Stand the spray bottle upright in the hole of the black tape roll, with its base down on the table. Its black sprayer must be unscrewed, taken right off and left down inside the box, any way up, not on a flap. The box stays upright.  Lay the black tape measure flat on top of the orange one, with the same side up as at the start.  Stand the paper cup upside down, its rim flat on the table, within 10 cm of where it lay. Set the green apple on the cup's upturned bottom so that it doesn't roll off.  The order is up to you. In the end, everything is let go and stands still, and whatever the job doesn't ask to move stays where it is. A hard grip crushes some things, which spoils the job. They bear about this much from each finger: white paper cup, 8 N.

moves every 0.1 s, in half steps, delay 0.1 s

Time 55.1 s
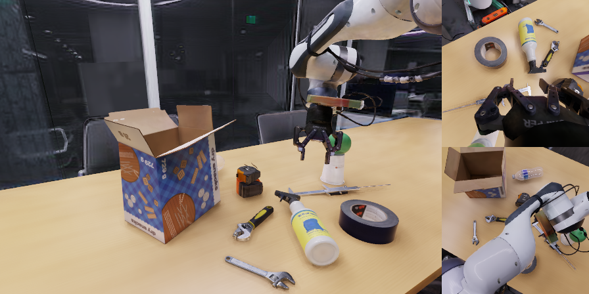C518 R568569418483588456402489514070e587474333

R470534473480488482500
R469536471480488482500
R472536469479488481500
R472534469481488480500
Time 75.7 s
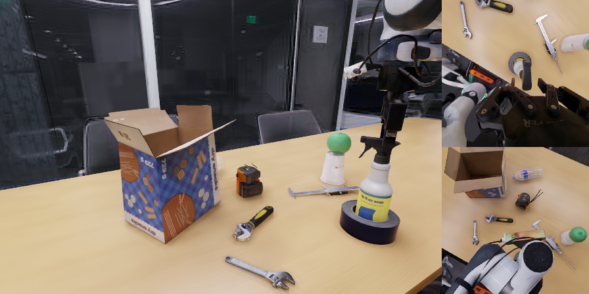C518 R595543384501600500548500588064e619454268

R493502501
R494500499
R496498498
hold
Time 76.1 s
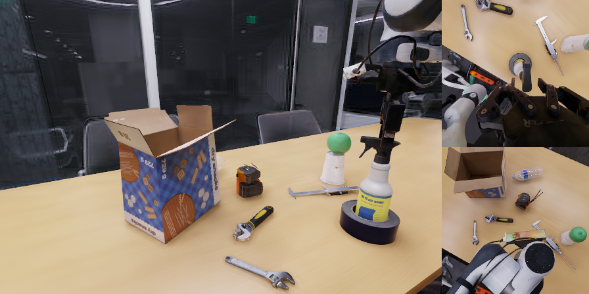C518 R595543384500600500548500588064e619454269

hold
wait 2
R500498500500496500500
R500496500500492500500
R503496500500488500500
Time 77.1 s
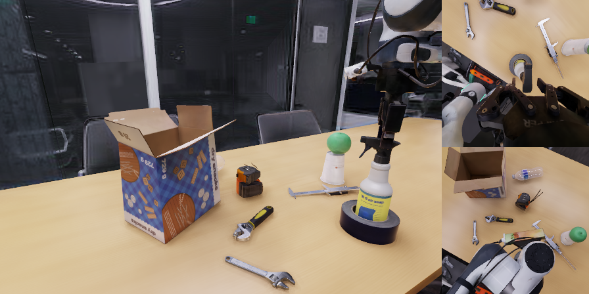C518 R594544384499600499544501590056e619454269

R504494502500494497460
R506494501500494497460
R506494501500496497470
R506494501500496497476
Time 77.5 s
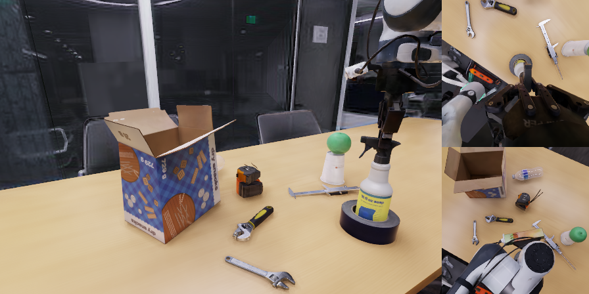C518 R594543384499600499542501591024e619454269

R506494501500498497476
R506494501500500497476
R506496501
R506496501
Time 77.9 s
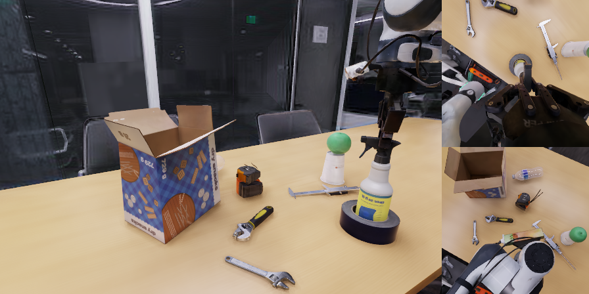C518 R594543384499600500541501591024e619454269

R506498501
R503498500
R503508495497500500490
R502518490494500499490
R503526487493500498490
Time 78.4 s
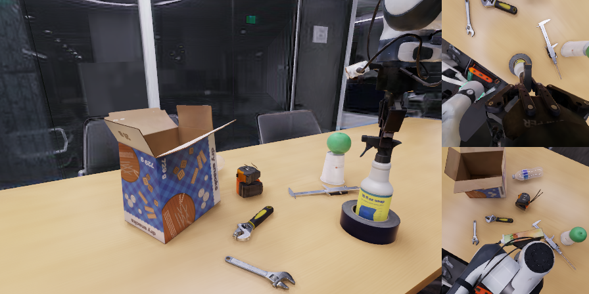C518 R595543384500600500541500591024e619454269

R503534485493500498490
R503532487493494498490
R503530487494488499490
R503530487494472499490
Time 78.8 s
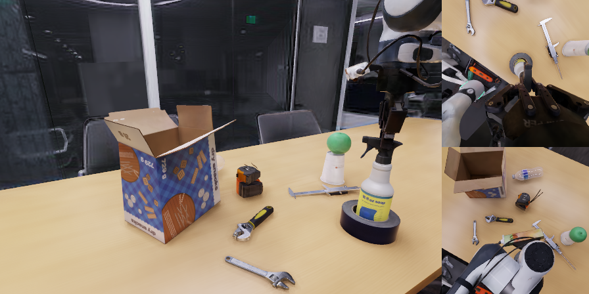C518 R595544384500600499540501592024e619454269

R503530487493456501490
R501530489493436501490
R501530489493422501490
R501530489494412502490
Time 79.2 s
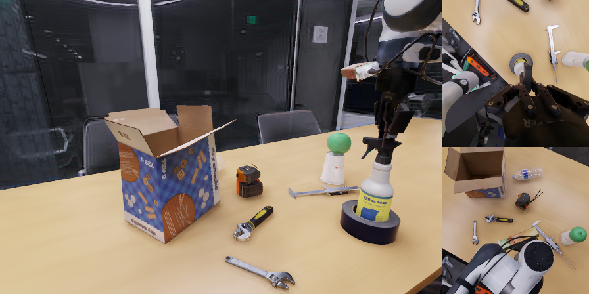C518 R595544384501600498517501598024e620454269

R501530489494408502490
R503530487493406504490
R503530487493406504490
R500530487493406504490
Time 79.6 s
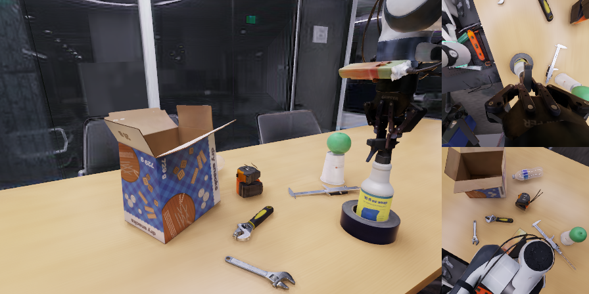C518 R595544384502600498471502596024e622454270

R500530487493406504490
R500530487493406504490
R499530486493406504490
R499530486494404502490
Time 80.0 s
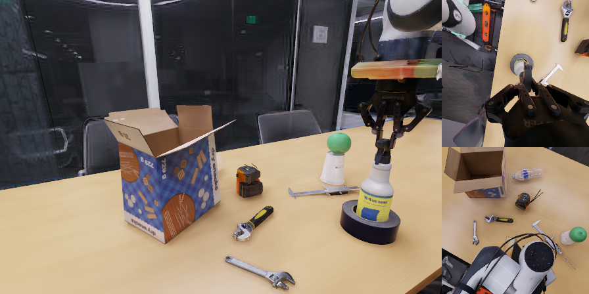C518 R595543384501600499429502571024e625455270

R499530486494404502490
R499532486494404502490
R499532486493404504490
R495522491495418504490
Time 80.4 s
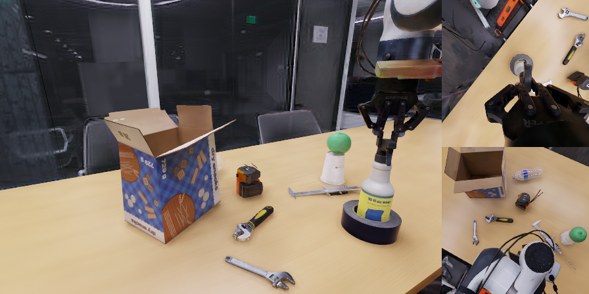C518 R596543384502600499404502529024e628455271

R495512494497432503490
R493502498500450503490
R493492501501460502490
R493482501501474502490
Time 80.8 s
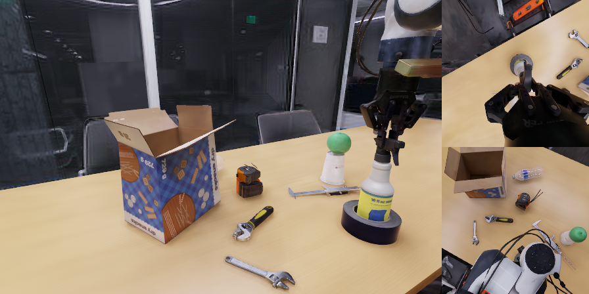C518 R596543385502600500400502496024e630456271

R493474501500484503490
R493466498500492503490
R493462498
R493474498
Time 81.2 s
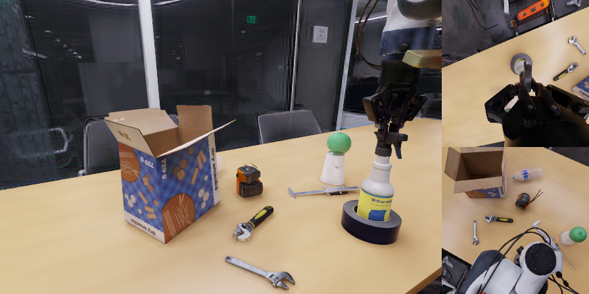C518 R596538385501600501401502488024e632457270

R490486498
R489498496
R489506496
R487506497
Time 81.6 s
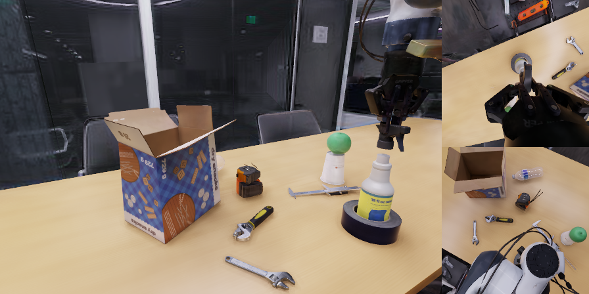C518 R596535385501600501401501488024e632457270

R487506497
R489506496
R492506496
R494506499
R496506498
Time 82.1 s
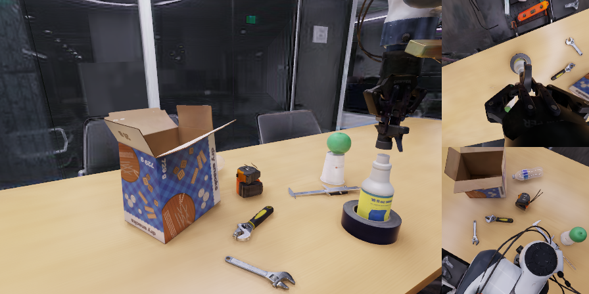C518 R595535385501600501401501487024e632457270

R497506500
R497504500
hold
hold
hold
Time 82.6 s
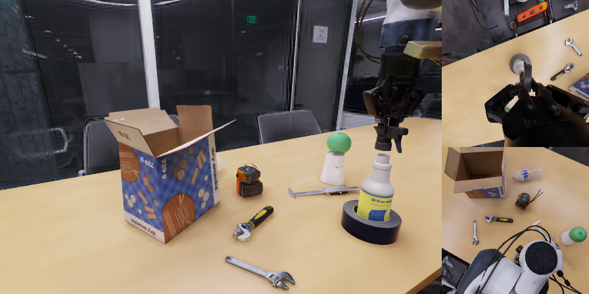C518 R595536385501600500401501487024e632457271

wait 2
R480482504498506501490
R457462504497510503490
R432452509494514502490
R415450510493516501490
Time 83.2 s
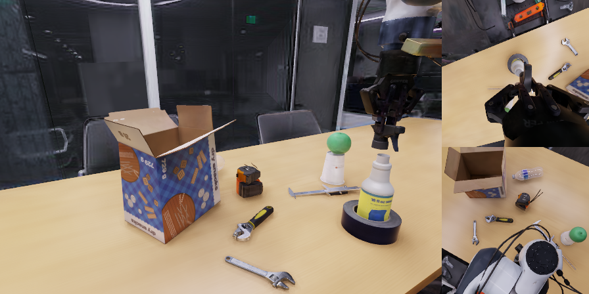C518 R592534385498600499401498488024e631456271

R405454514493516498490
R429468512493512495490
R429472512493512495490
R426472511492514496490
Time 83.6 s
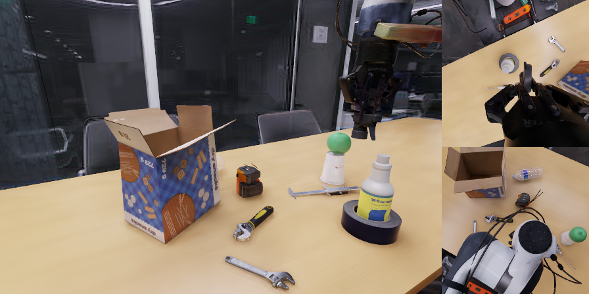C518 R579528386496600497400496493024e627455275

R414468512492516499490
R432472509493512498490
R428474510495512497490
R424472511495514497490
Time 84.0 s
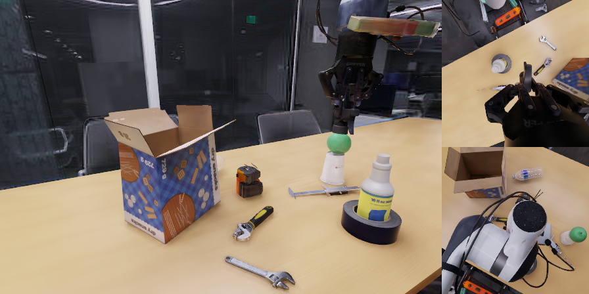C518 R570526387495600495400494497024e623454280

R412470510493516498490
R431474508495512497490
R427474509495512497490
R422472510495514497490
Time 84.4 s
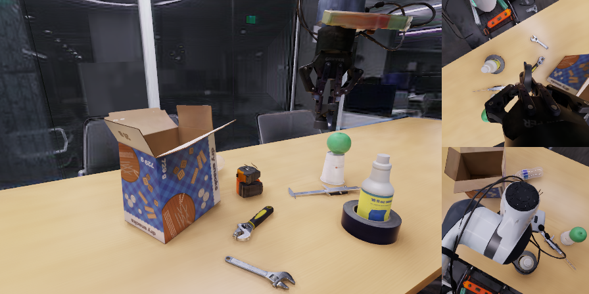C518 R558523388493600493400493501024e617453285

R412468510493516498490
R431472508495512497490
R428472510495512497490
R421470511496514498490
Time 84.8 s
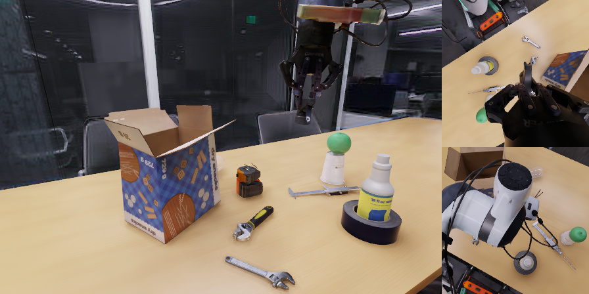C518 R547520389492599492400492506024e611453289

R411466511496516498490
R430470509496514498490
R427472509497514497490
R421472511496516498490
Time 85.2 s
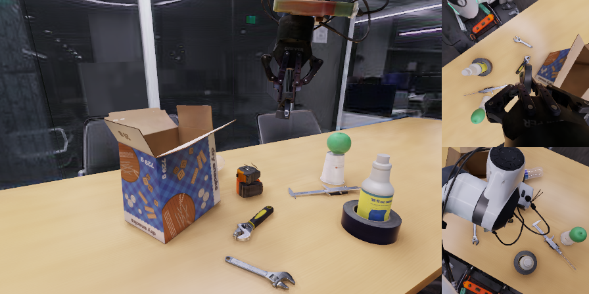C518 R536517390490599491401491510024e605453294

R408468511496518498490
R428474507497514497490
R425480510497516497490
R418484511497516497490
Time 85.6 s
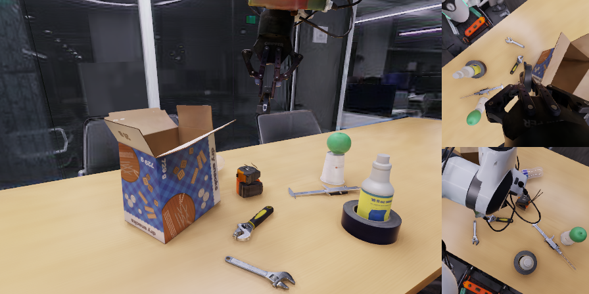C518 R525514392488599491402490516024e599454298

R406484512496518498490
R427486509497514497490
R422492510497516497490
R417496509496516498490
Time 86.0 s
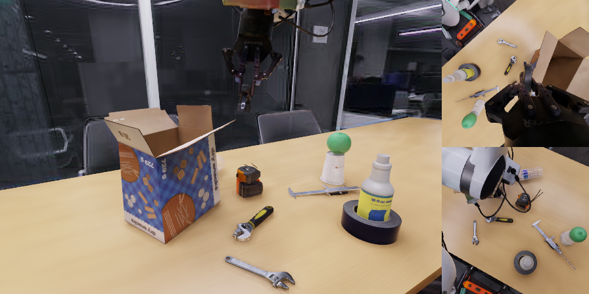C518 R513513394487599491403489521024e592456302

R407496509496518498490
R425496507496514498490
R423500507497514497490
R417504509496516498490
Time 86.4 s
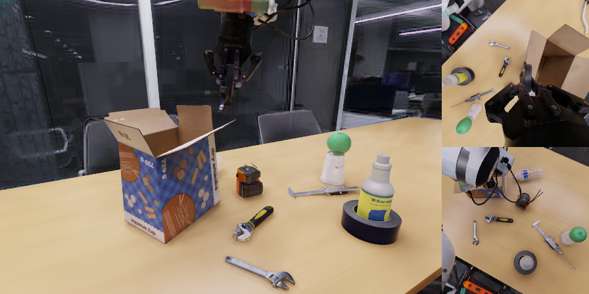C518 R502515395485598491404488527024e586459307

R405506508496516498490
R426504504497514497490
R423508507497514497490
R417510506496514498490
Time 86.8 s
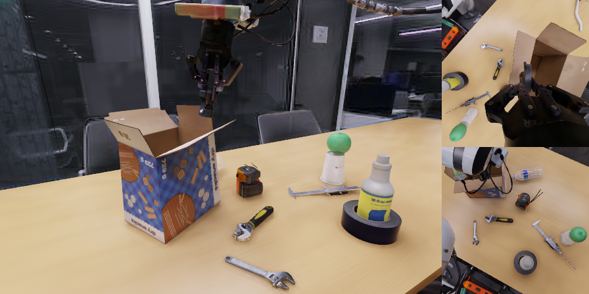C518 R491517397484598491406488532024e578464312

R407510507497516500490
R427506506496514498490
R424512505496514498490
R426512504496514498490
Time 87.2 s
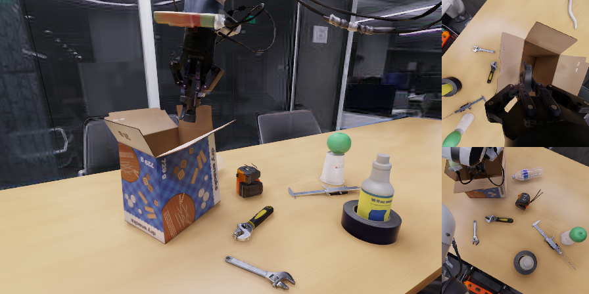C518 R480520398483598490408487536024e571469316

R426512504497514500490
R432512502499512498490
R446506500499510498490
R455504498499510498490
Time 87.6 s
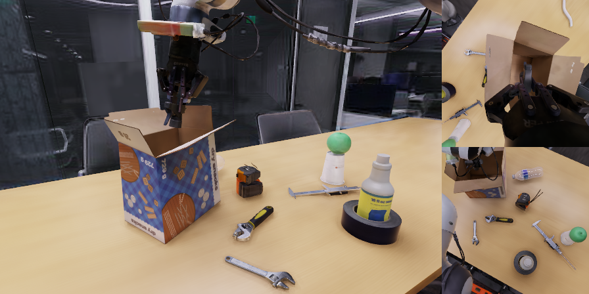C518 R471524400482598490409487540024e565475320

R463502496499510498490
R468502495497508500490
R472502492497508500490
R475502492497508500490
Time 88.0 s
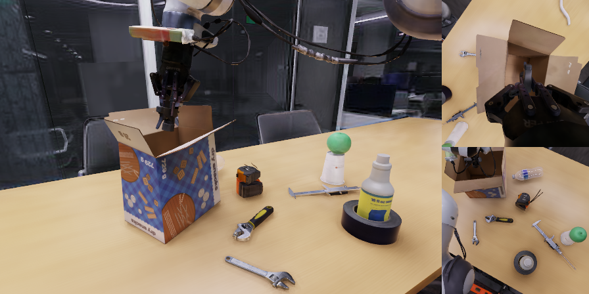C518 R466526401481598490410487542024e562480322

R475502492499508498490
R475500492499508498490
R477500491499508498490
R482496491499508498490
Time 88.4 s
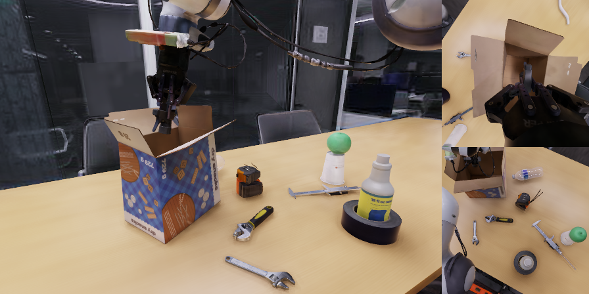C518 R464528401481598490411487543024e561482323

R487494490499506498490
R490490490499506498490
R491490489499506498490
R491490489497506500490
